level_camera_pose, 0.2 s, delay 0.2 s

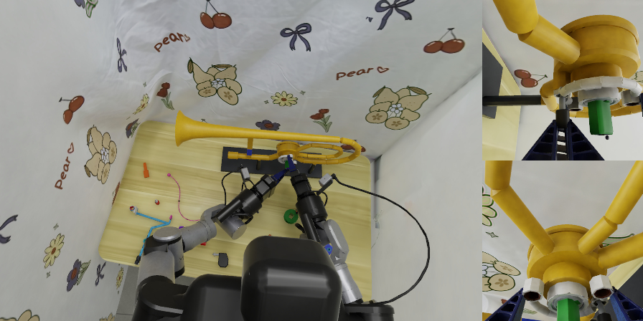R 196 1111 500, -19 10 98, 34 94 -2, 72. L 179 1148 480, 71 1 70, 0 -100 2, 11. Camera 1292, 1 91 41, 100 -1 0
R549778375481510598534594498072 L545787370571501570500400502011

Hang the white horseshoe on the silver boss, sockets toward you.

R549778375481509598534594498085 L545787370571501570500400502000
